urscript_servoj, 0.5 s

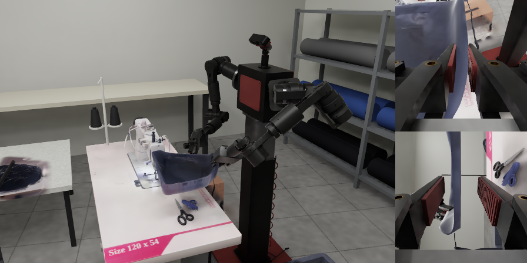R joints -89 110 75 -87 100 26 -18, 427 178 162, 45 89 0, 0 0 -100, 44. L joints 87 8 -52 -84 13 -63 -44, 377 382 196, -5 -79 -61, -95 22 -20, 13. Camera 936 1678 870, -32 -88 -34, -94 34 0
servoj([-1.5578, 1.9230, 1.3031, -1.5134, 1.7394, 0.4491, -0.3121]) # right
rq_move(125) # right
servoj([1.5211, 0.1398, -0.9083, -1.4692, 0.2262, -1.0938, -0.7635]) # left
rq_move(217) # left

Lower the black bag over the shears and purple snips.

servoj([-1.4914, 1.8924, 1.2531, -1.4655, 1.8313, 0.3797, -0.3469]) # right
rq_move(255) # right
rq_move(255) # left
